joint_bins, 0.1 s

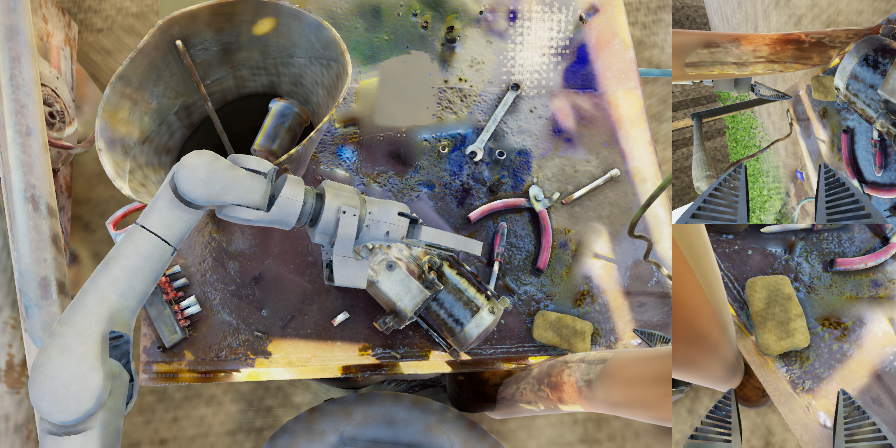R joints -107 -83 48 -112 26 -31 54, 433 -382 51, 32 30 -90, 88 -44 17, 89. L joints -34 46 83 -72 37 -68 3, 538 -46 265, 1 -90 -44, 23 43 -87, 63. Camera 257 89 1132, 32 6 -94, 11 -99 -2

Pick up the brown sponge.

130 128 127 128 128 128 128 191 128 128 128 127 128 128 128 136
